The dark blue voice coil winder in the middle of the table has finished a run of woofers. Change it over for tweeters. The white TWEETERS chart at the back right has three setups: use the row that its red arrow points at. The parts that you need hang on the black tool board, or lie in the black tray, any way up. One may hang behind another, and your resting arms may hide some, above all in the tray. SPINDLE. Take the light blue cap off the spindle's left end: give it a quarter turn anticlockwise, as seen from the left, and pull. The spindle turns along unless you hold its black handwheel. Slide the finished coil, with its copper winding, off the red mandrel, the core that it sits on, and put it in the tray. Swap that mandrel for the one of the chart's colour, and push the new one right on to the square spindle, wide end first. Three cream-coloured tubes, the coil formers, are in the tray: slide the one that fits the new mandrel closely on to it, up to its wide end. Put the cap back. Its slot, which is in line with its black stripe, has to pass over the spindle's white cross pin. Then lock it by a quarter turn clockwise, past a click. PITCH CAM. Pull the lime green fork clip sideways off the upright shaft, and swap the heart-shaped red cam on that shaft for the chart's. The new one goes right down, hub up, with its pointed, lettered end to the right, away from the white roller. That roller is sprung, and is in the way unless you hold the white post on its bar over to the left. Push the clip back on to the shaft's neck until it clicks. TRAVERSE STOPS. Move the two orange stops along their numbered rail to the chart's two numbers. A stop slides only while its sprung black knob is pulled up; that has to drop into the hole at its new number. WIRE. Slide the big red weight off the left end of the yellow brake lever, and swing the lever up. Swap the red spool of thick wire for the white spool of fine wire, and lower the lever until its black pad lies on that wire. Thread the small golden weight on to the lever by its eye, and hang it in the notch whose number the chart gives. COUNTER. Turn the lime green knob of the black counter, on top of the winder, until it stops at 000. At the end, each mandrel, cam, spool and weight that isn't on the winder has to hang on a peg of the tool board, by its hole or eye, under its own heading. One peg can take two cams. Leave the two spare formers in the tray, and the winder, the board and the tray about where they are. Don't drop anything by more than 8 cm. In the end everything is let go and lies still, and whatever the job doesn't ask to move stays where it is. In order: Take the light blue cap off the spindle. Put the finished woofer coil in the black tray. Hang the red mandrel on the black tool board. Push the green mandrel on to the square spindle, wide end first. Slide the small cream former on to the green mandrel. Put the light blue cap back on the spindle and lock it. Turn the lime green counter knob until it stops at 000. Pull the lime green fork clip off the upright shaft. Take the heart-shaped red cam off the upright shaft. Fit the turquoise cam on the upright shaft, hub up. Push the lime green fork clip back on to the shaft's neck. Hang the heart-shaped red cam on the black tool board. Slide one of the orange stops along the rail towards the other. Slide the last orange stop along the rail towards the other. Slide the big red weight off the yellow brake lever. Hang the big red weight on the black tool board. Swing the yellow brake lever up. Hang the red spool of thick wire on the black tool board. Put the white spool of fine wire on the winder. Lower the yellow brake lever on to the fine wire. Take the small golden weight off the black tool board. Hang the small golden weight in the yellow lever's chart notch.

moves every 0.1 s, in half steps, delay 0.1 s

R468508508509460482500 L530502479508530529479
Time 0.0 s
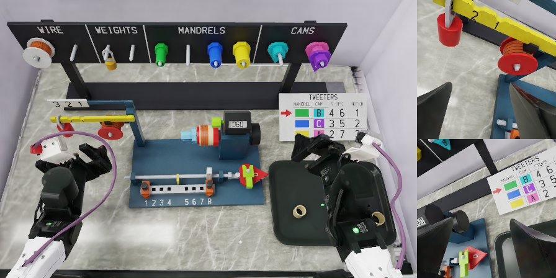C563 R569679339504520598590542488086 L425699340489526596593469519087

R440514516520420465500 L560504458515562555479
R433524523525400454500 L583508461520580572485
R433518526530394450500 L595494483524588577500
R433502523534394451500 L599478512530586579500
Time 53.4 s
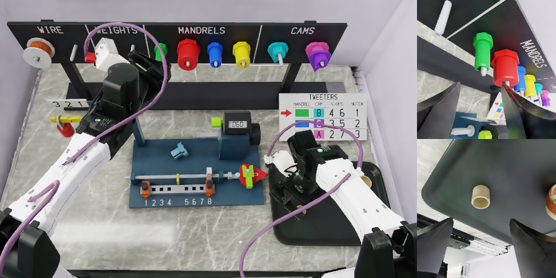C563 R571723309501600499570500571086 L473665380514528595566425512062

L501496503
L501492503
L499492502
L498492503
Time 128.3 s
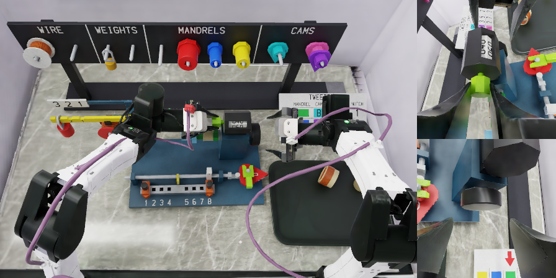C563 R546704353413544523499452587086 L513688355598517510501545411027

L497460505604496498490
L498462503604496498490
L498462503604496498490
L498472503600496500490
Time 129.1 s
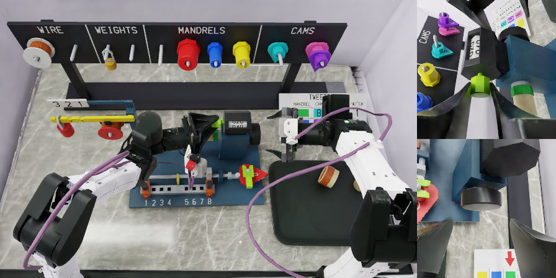C563 R546704353413544523499452587086 L513689354598507520500595468026

L498502499535498501490
L498502499522498500490
L498502499514498500490
L498502499512500500490
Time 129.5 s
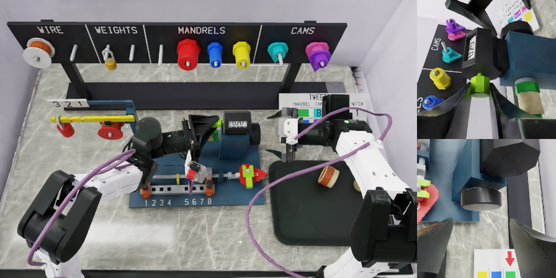C563 R546704353413544523499452587086 L513689353598504521499598483026

L498500499509500501490
L498500499507500500490
L498502499507498500525
L498500499507498500525
L498500499504498500523
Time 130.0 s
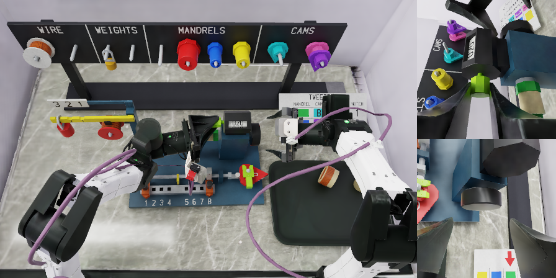C563 R546704353413544523499452587086 L513690353598504521499599485037

L502494501
L503492502
L501492503
L501494503
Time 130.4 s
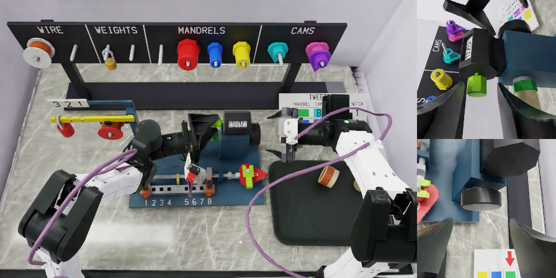C563 R546704353413544523499452587086 L513690353598504521499599486050

L501500503496500500500
L502508501490500501500
L499496502465502499500
L495486504436502496500
L493482503411502497500
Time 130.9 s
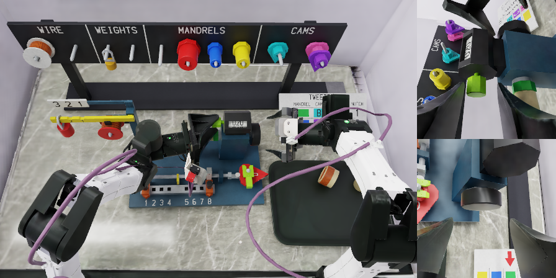C563 R546704353413544523499452587086 L513691353598506521499598481050

L492468502401502495500
L491470492395502496500
L489478488391504496500
L488488485388504497500
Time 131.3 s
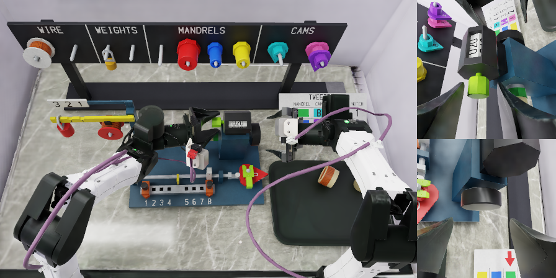C563 R546704353413544523499452587086 L514690355598512518500582443050

L489492484387504498500
L489492484387506498500
L490494482385506497500
L491506485385506497500
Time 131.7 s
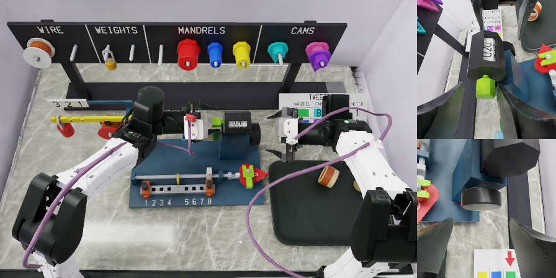C563 R546704353413544523499452587086 L514686356598516512502550413050

L489510484386506500500
L489504488398506499500
L490494489411506497500
L494500487437506498500
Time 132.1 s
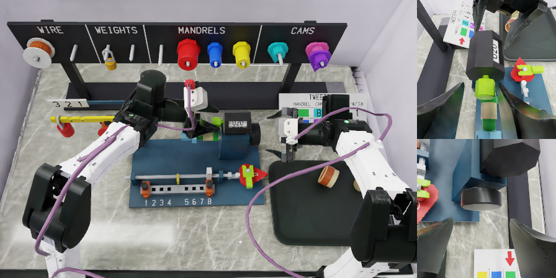C563 R546704353413544523499452587086 L514687358598518504503507400050

L500508486458506499500
L501508484474506500500
L499500487483506501500
L495492490488506500500
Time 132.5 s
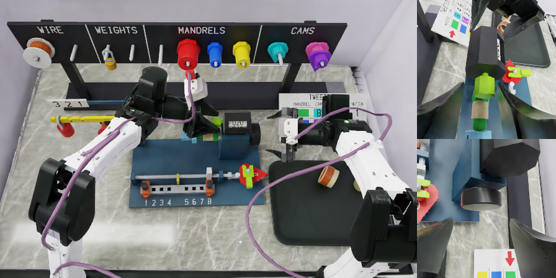C563 R546704353413544523499452587086 L514689358598519501504489401050

L494488491489506498500
L495488492492506497500
L495486492492506497500
L498488492494504498500
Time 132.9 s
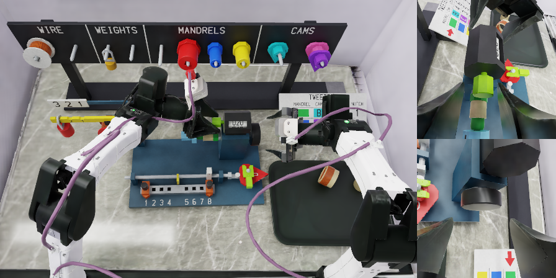C563 R546704353413544523499452587086 L514689357598519500503487401050

L497492493494504498500
L498498496
hold
hold
